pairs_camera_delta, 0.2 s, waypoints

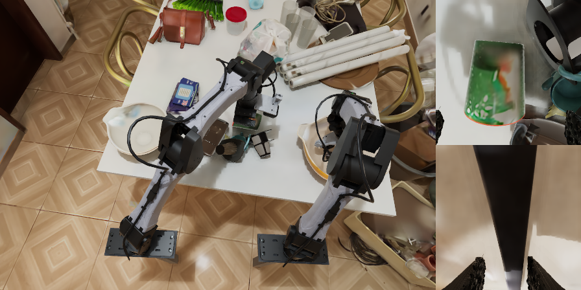R 463 40 859, 58 64 50, 45 -77 46, 33. L 104 -112 879, 15 28 95, -22 95 -24, 93. Camera 858, 1 -46 -89

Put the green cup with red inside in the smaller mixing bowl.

R: position x=-11 y=-25 z=-28 rotation rx=+1.1 ry=+0.4 rz=-0.2 grip=+1 | L: position x=+4 y=+1 z=+40 rotation rx=+0.2 ry=-0.4 rz=-0.7 grip=+1
